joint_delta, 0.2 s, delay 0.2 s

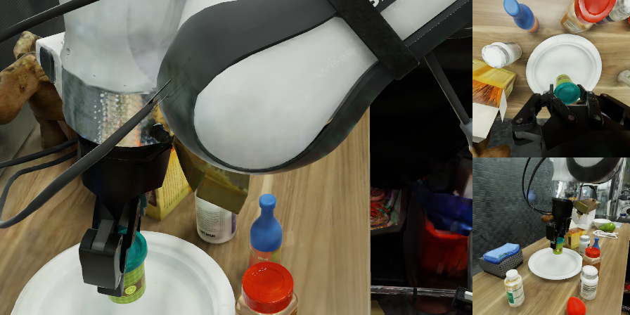R joints 10 6 3 -126 0 141 3, 564 133 87, 13 5 -99, -17 99 3, 52. Camera 354 453 529, 23 -72 -65, -95 -30 0

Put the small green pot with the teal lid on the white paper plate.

R507506498496469518537460
